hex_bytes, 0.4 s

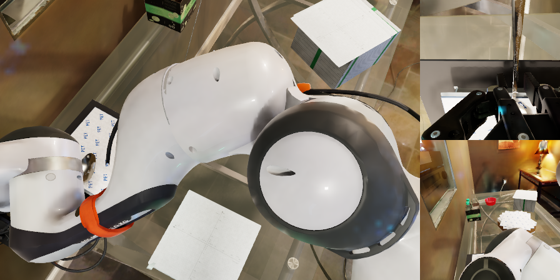R -257 765 245, 12 96 23, -89 0 46, 27. Camera 801, 5 89 45, 100 -6 0

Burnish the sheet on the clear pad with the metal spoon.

7FE801805800800800B08
